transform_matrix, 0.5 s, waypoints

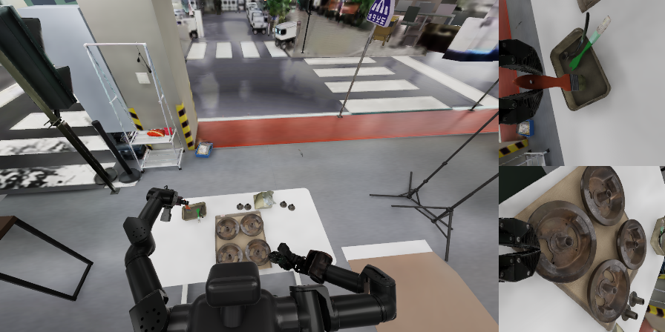R 331 -191 67, 45 54 -71, 77 -64 0, 0. L 671 352 159, 43 -15 -89, 25 97 -4, 22. Camera -67 -39 1278, 69 -4 -73, -5 -100 0
right matrix: 0.453 0.769 0.451 0.331 0.544 -0.639 0.544 -0.191 0.707 -0.001 -0.708 0.067; gripper: 0.000
left matrix: -0.865 0.255 0.432 0.671 0.211 0.966 -0.146 0.352 -0.455 -0.035 -0.890 0.159; gripper: 0.022

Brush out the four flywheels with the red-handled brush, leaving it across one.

right matrix: 0.452 0.769 0.451 0.331 0.543 -0.639 0.545 -0.191 0.707 -0.001 -0.707 0.067
left matrix: -0.830 0.315 0.461 0.652 0.256 0.949 -0.186 0.320 -0.496 -0.037 -0.868 0.246; gripper: 0.000
